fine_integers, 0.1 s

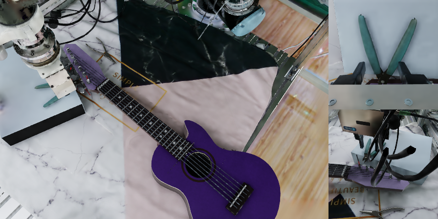R 611 -119 82, -5 2 -100, -31 -95 0, 50. Camera 795 335 758, -40 -24 -88, -61 79 6
61108,-11947,8232,-30912,4916,873,4986

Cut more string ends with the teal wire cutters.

61165,-11574,8132,-30915,4928,938,4962
